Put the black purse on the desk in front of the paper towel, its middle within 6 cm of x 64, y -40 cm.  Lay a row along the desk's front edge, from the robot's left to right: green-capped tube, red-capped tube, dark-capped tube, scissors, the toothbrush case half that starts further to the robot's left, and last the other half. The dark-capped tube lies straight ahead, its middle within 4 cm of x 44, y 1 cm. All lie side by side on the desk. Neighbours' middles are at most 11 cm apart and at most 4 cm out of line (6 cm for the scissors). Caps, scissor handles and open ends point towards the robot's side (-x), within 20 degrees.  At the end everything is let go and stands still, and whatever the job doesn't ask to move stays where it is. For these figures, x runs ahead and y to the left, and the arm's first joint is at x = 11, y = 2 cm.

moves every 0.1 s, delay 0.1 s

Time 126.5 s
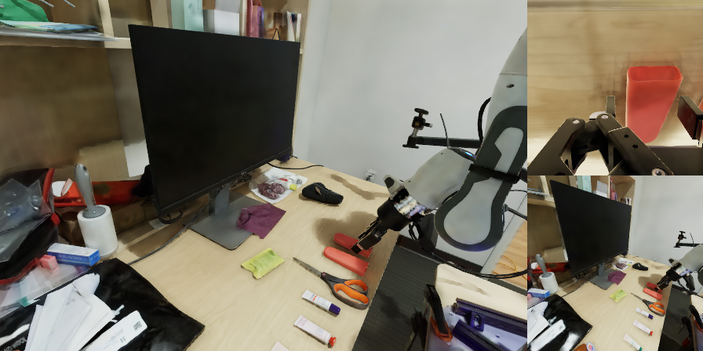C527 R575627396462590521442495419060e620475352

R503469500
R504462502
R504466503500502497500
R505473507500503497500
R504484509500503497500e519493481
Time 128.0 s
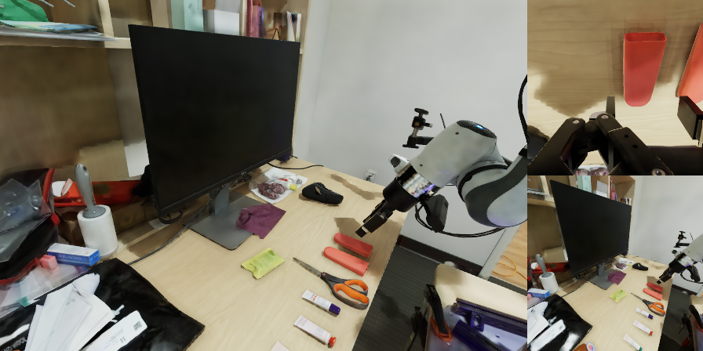C527 R575613396463591521441495419060e631468340

hold
hold
hold
hold
hold
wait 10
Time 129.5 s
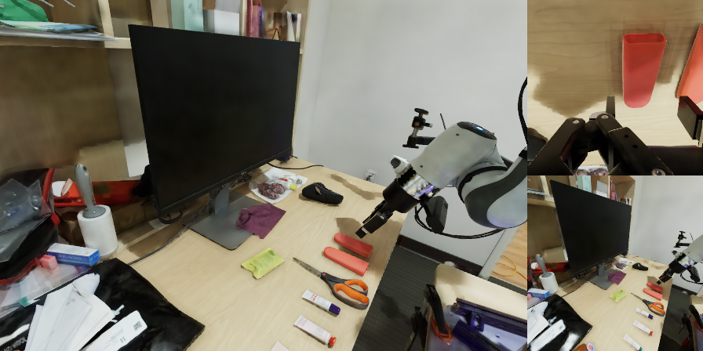C527 R575614396463590521441494419060e632469340

hold
hold
hold
hold
hold
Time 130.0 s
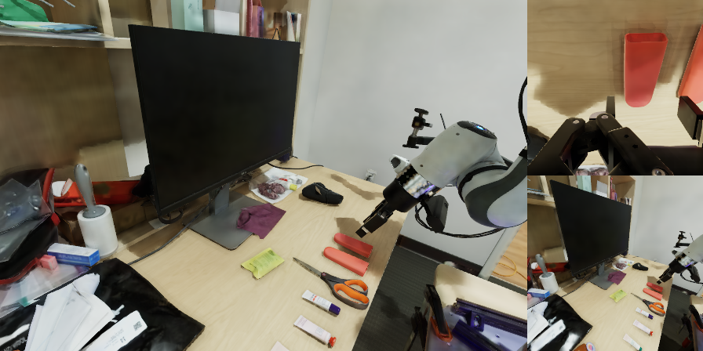C527 R575613397463590521441495419060e631469340

done
